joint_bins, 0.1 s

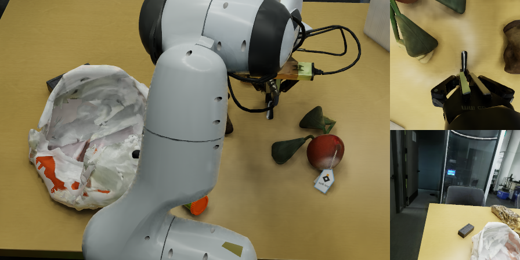R joints -8 29 -8 -107 4 137 -18, 616 -173 16, 0 0 -100, 0 100 0, 13. Camera -393 -77 967, 68 7 -73, 9 -100 0

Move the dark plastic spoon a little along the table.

128 128 128 128 128 128 128 1
